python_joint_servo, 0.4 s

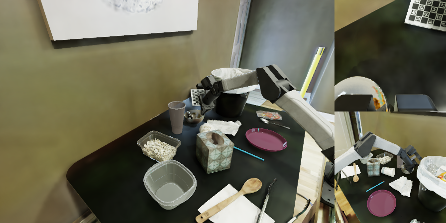R joints -15 151 124 -23 6 14, 600 -170 70, 60 -28 -75, -49 -87 -7, 4. Camera 138 604 546, 62 -63 -46, -72 -69 -3
arm.servo_j([-0.263, 2.629, 2.170, -0.394, 0.112, 0.236])
arm.gripper.move(0.004)

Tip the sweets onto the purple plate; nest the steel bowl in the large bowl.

arm.servo_j([-0.321, 2.397, 2.001, -0.431, 0.214, 0.004])
arm.gripper.move(0.000)
